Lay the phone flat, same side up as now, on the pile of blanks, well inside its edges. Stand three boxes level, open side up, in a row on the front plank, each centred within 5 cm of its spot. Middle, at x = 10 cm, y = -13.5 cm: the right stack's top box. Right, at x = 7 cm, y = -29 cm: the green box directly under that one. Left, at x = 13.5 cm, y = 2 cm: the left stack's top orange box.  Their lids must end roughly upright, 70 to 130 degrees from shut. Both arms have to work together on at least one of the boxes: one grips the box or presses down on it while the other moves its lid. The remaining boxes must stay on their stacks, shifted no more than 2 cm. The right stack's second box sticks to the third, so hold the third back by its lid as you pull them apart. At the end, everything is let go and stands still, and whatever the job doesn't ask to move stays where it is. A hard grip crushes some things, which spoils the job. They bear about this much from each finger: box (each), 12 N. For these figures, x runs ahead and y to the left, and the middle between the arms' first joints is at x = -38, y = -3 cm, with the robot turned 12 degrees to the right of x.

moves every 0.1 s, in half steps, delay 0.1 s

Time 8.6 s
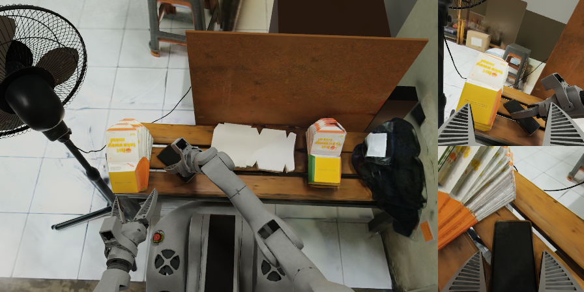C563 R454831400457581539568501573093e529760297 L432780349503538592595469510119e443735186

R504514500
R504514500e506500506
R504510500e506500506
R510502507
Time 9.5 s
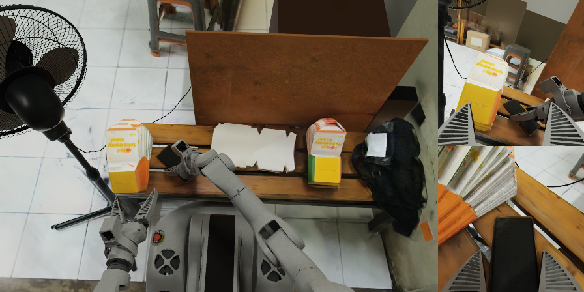C563 R454834399457582539568501573093e530760297 L432780349503538592595469510119e443735186

hold
hold
hold
hold
R500500502500500500475
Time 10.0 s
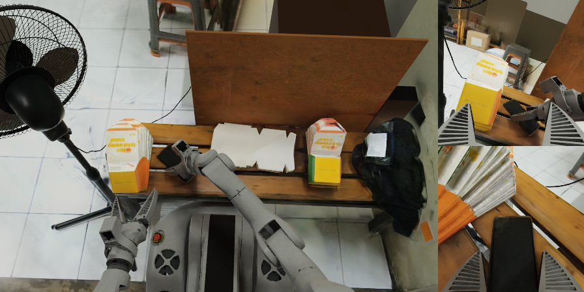C563 R455834399457582539568501573093e530760297 L432780349503538592595469510119e443735186

R500500500500500500475
R500500500500500500490
R500500498500500500492
R500500498500500500492
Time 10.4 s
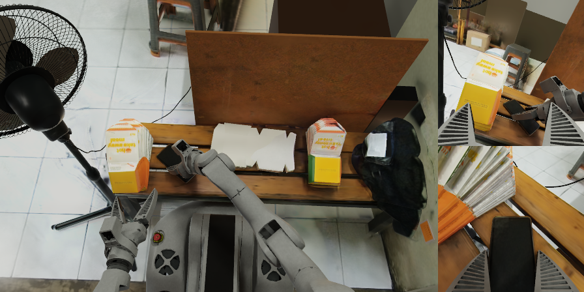C563 R455834399457582539568500573077e530760297 L432780349503538592595469510119e443735186

R500500498500500500492
R500476498
R500448498
R525432509500496500490
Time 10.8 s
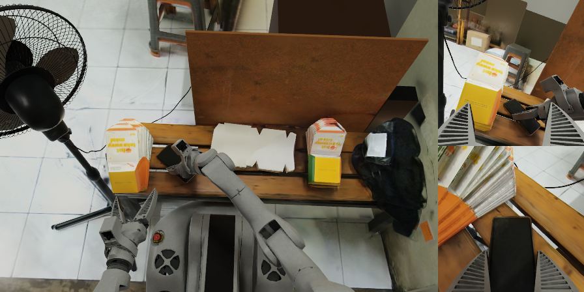C563 R455831399458582539568500573077e532760298 L432780349503538592595469510119e443735186

R547430515500490500490
R586458525500486500490
R606484528502484500490
R624496535502484498490
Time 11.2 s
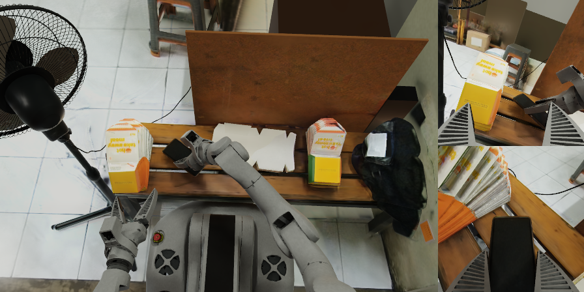C563 R466822401454582535562501578077e543758304 L432780349503538592595469510119e443735186

R620496533502482500490
R622494537502482500490
R624496533500482498490
R622494533502482498490
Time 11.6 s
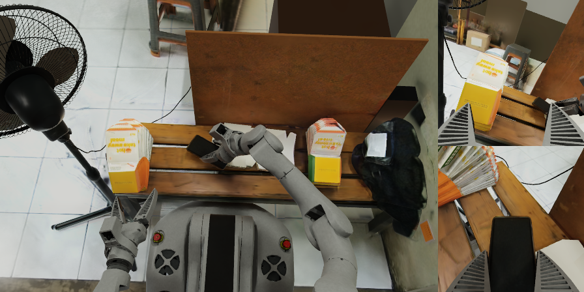C563 R489822406450582529551501586077e563754308 L432780349503538592595469510119e443735186

R620492533502482500490
R620494533502482500490
R620494533502482500490
R614498532500484500490
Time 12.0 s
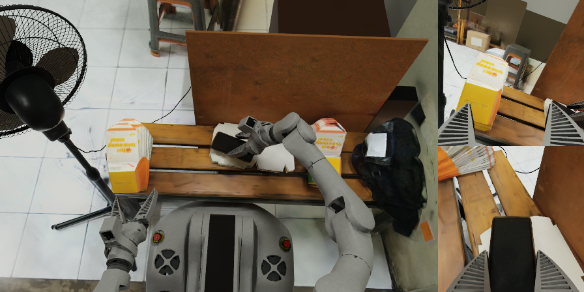C563 R512822411447582522539501592077e574747311 L432780349503538592595469510119e443735186

R608502530500484500490
R559518521502490500490
R515532511
R494532500
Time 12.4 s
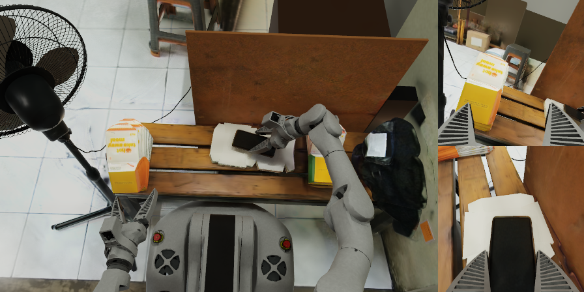C563 R530826416446582518531500595077e572741317 L432780349503538592595469510119e443735186

R496522502
R496508502
R496500502
hold
